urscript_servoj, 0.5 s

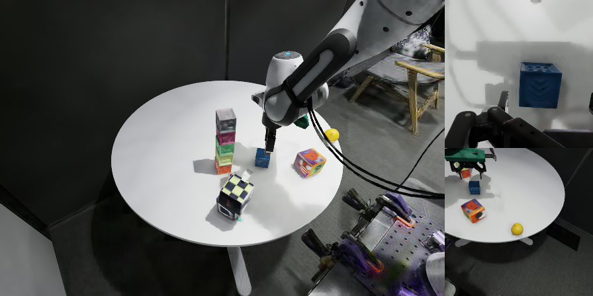R joints -2 38 -1 -117 0 154 -44, 586 -24 97, 0 -1 -100, -67 74 -1, 88. Camera 228 486 687, 55 -45 -71, -62 -78 1
servoj([-0.0298, 0.6630, -0.0113, -2.0387, -0.0054, 2.6945, -0.7680])
rq_move(0)

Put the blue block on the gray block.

servoj([-0.0292, 0.7076, -0.0107, -2.0006, 0.0150, 2.7021, -0.7437])
rq_move(1)
